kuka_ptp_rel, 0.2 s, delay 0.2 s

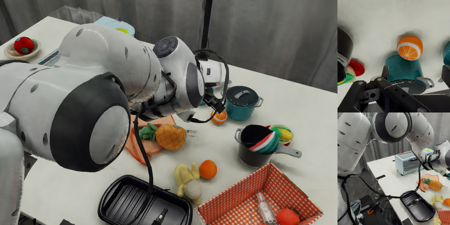R joints -5 42 -9 -93 -28 163 52, 780 -194 113, 42 -34 -84, 62 79 -1, 79. Camera 60 -260 790, 67 20 -71, 28 -96 0

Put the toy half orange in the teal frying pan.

PTP_REL {A1 0.36, A2 -0.04, A3 -0.42, A4 -0.14, A5 -0.44, A6 0.13, A7 0.33}
GRIP(77.9)
